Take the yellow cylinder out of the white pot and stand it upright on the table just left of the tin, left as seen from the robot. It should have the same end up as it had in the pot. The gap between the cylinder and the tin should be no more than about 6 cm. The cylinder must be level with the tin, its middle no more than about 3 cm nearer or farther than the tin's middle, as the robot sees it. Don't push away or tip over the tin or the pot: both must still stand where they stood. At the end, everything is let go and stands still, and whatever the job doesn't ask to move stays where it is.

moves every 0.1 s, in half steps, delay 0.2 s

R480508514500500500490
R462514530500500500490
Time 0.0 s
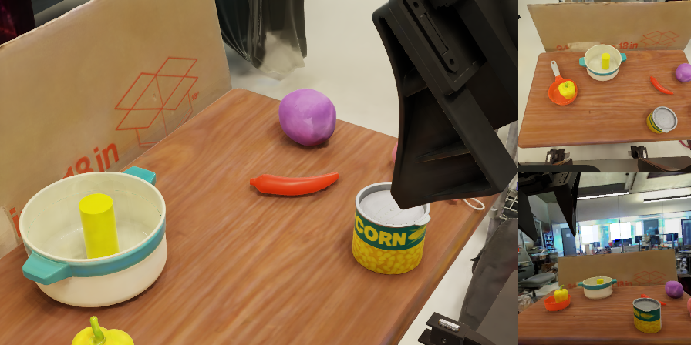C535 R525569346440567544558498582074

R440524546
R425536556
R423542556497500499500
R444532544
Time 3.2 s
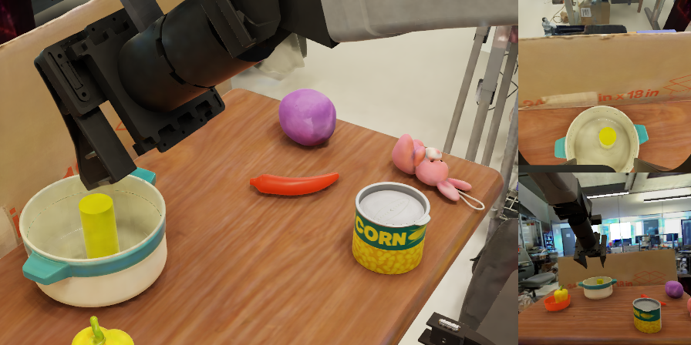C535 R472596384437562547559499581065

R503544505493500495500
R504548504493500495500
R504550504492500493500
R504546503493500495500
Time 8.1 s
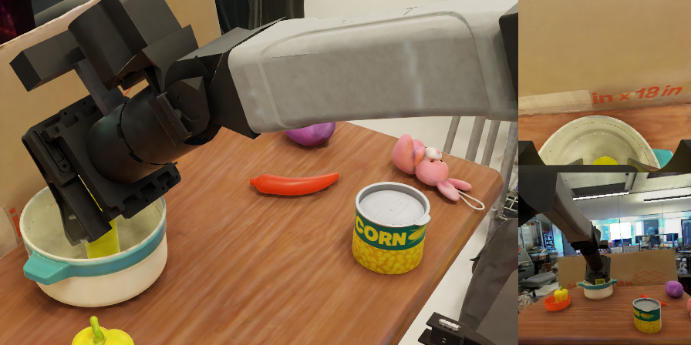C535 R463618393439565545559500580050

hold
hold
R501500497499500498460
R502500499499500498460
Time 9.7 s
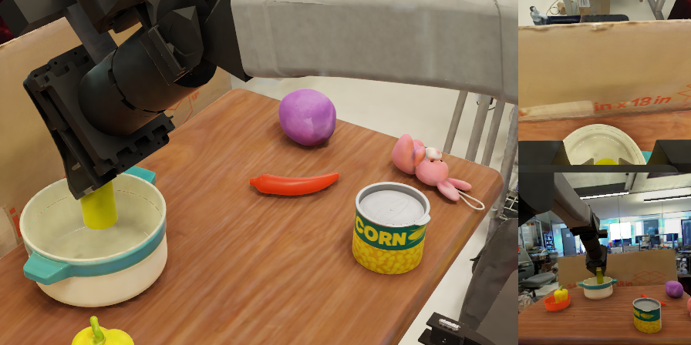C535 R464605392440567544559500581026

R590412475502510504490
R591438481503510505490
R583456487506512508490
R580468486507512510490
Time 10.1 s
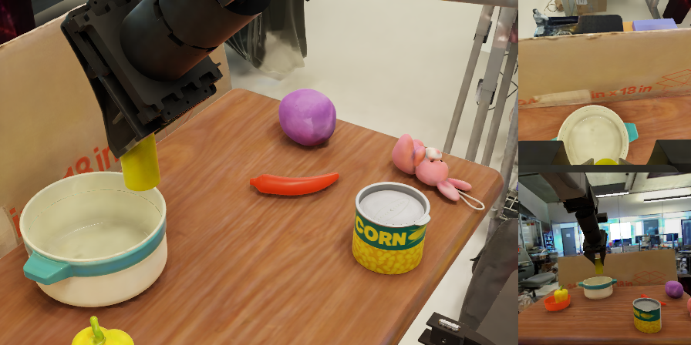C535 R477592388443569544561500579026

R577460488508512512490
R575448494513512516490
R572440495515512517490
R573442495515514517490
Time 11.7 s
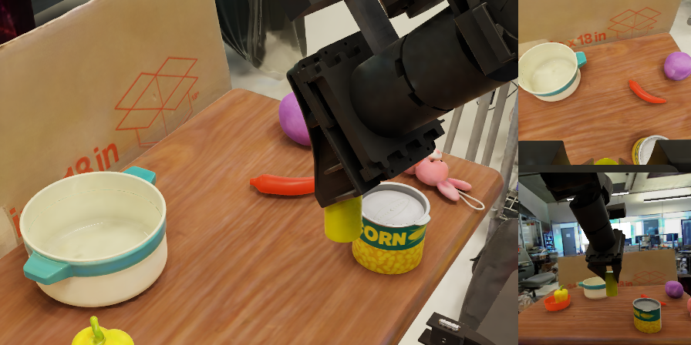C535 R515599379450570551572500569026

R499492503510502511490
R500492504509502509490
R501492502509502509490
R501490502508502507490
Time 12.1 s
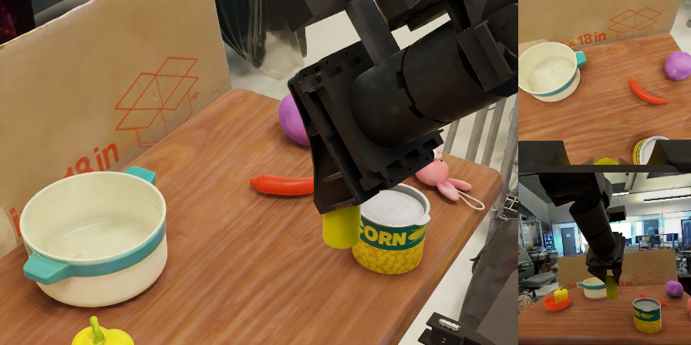C535 R515601379450569552572500569026

R501488502506502508490
R501486502506502508490
R501486502506502508490
R501486502506502508490
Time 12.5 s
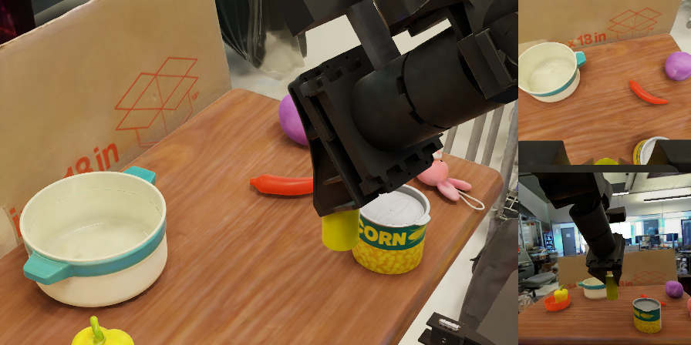C535 R515601379449568552572500569026

R503486501505502506490
R501482502505502506490
R500480504505502506490
R499488503
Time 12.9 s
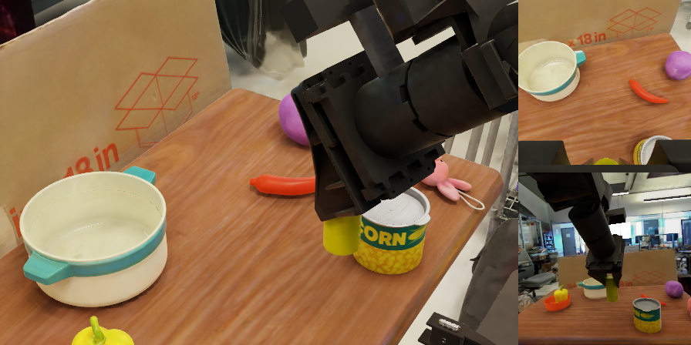C535 R515601379448567554572500569026

hold
R501508497
R503510496
R503508496
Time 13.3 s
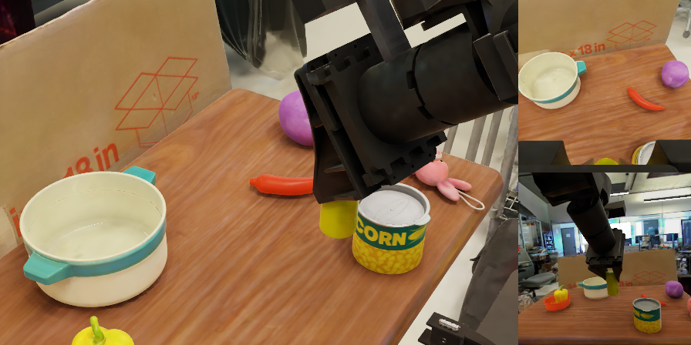C535 R515599380447564556572500569026

R503508496
R504508498
R502506499
R502506499
R502504499
R502506499
R502526499
R502546499
R502566499
R497570504
R493564508
R490540512
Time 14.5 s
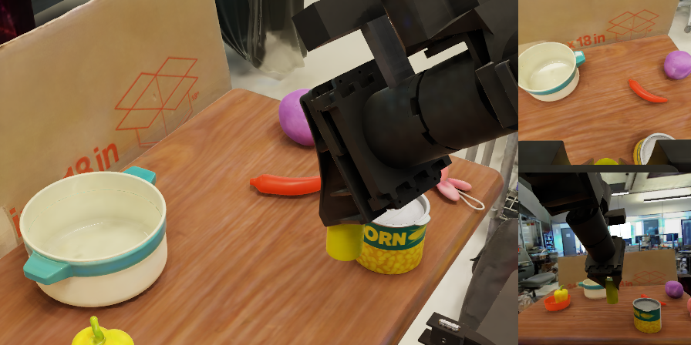C535 R516606378448566554572500569026

R488528513
R487522513504500504490
R488526513
R493532508
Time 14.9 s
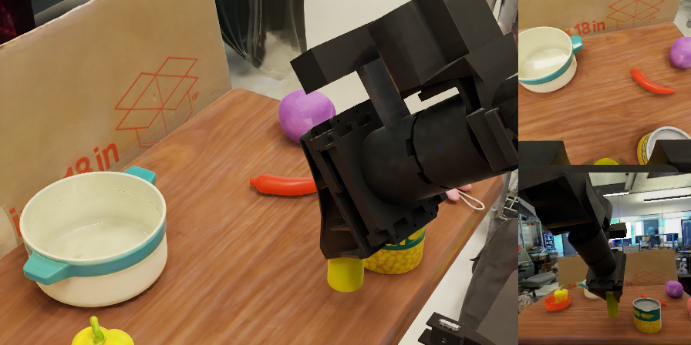C535 R516611378448566554572500569026

R494532505
R496530504
R495530507
R495528507
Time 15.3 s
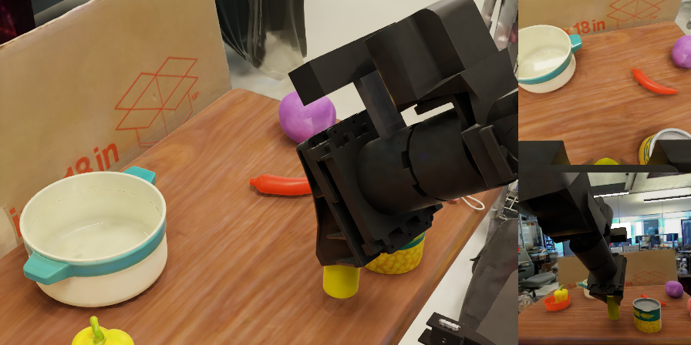C535 R516614379448566554572500569026

R496524504
R496518504
R496514504
R496512504
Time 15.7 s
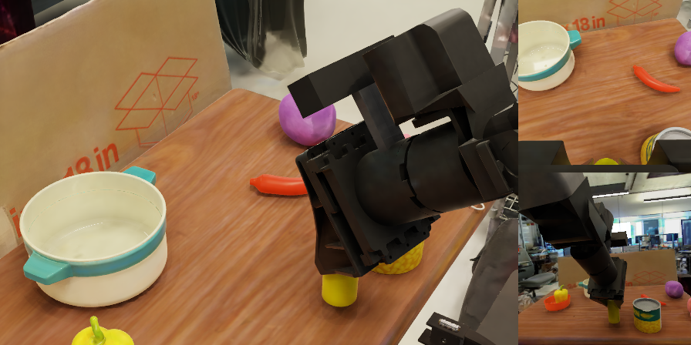C535 R516616379448566554572500569026

R496514504
R496514504
R497514504
R498508501
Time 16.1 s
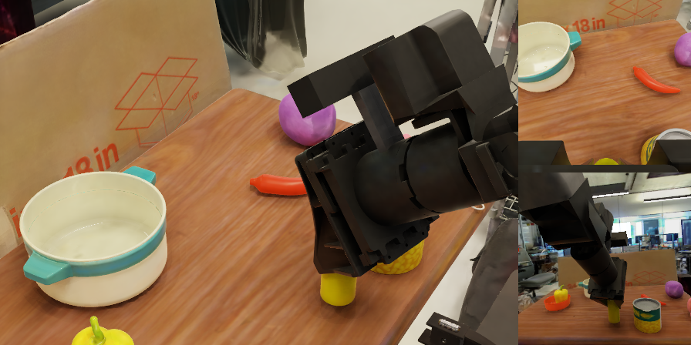C535 R515616379447565555572500569026

hold
hold
hold
R500500500500500500525
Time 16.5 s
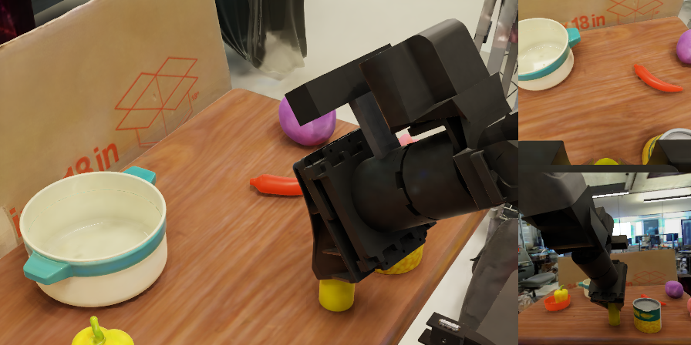C535 R515618379448565555572501569026

R500500500500500500525
R500500500500500500524
hold
hold
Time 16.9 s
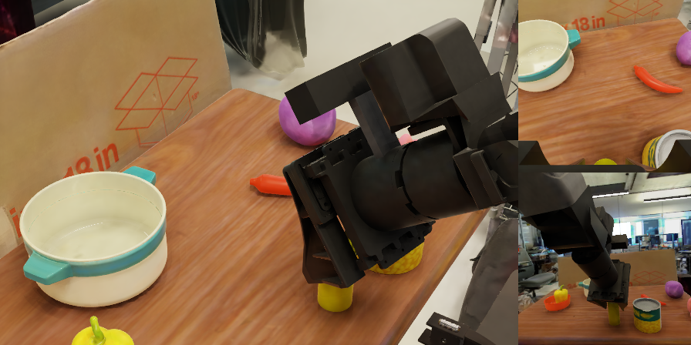C535 R515618379447565555572501569051

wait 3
R506484495
R511468490
R521442479
R531416469
R539398458
R547400452
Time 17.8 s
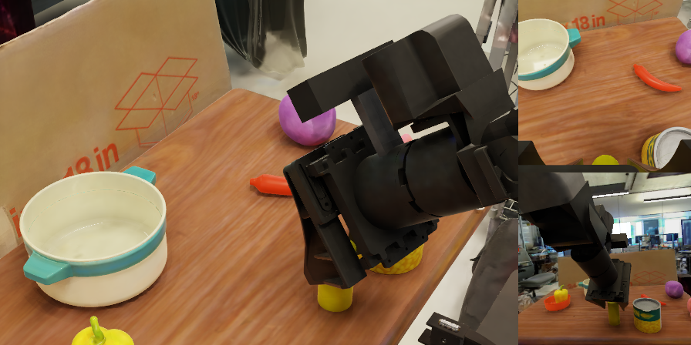C535 R516615378448565555572501569050

R550426448
R550454448494500492500
R538482459491500491500
R529498470491500491500
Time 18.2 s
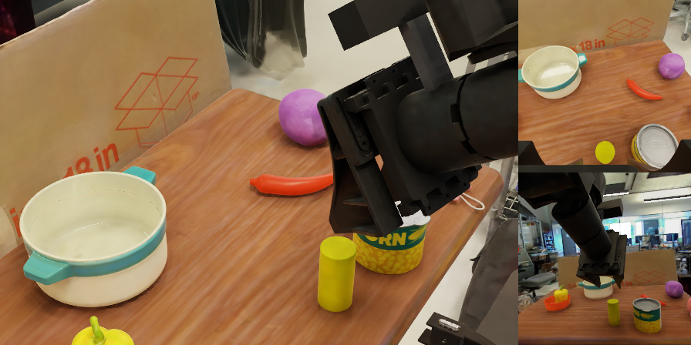C535 R520599374445561557572501569050

R520504477492500493500
R517500480495500494500
R513496485
R512494487
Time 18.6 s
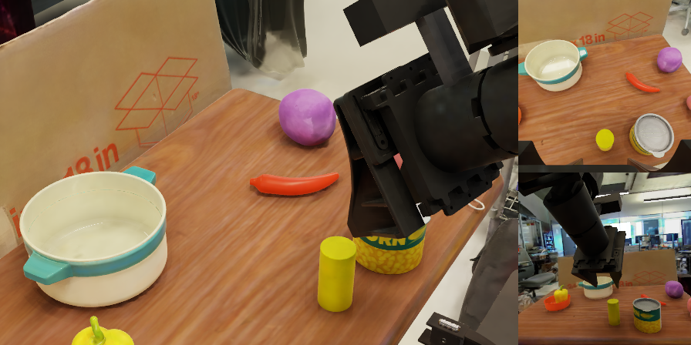C535 R523598371447564556572501569050

R510492488
R505490493
R503494496
hold
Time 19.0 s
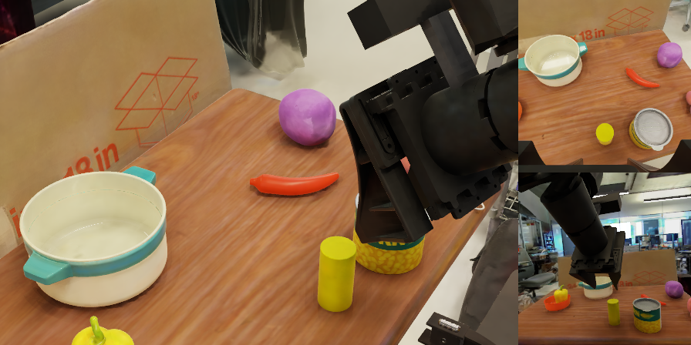C535 R524598370447565555572501569050

hold
hold
hold
hold
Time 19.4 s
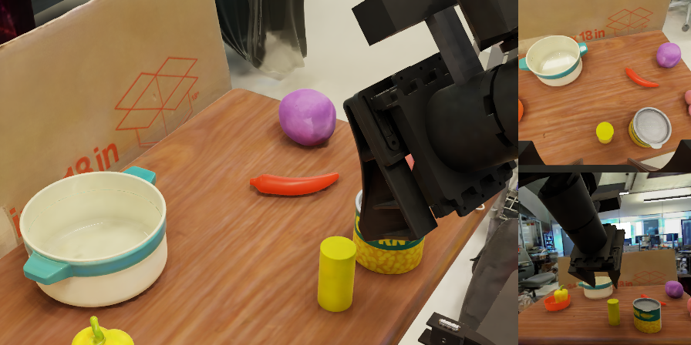C535 R525597369447565555572501569050

hold
hold
hold
hold
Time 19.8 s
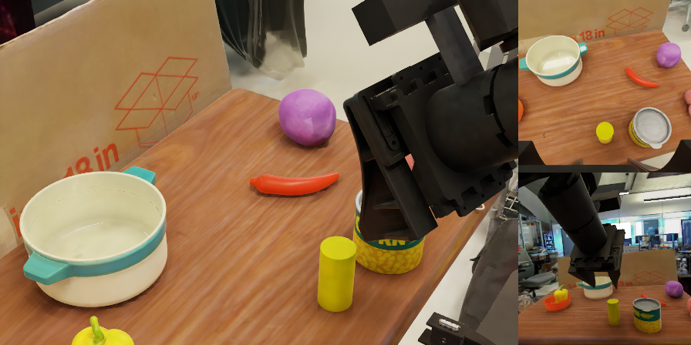C535 R525598369447565555572501569050

hold
hold
hold
hold
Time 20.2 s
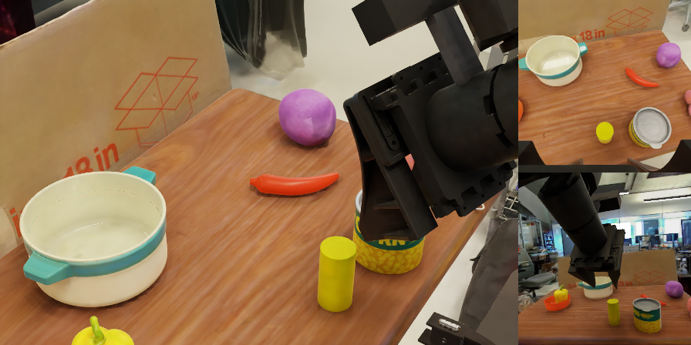C535 R525598369448565555573500569050

hold
hold
hold
hold
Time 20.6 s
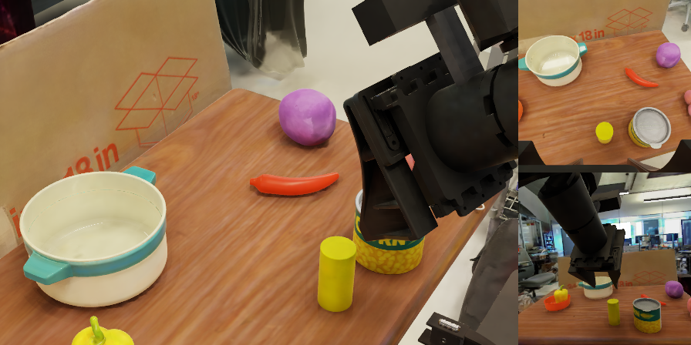C535 R525598370448565555573500569050

done
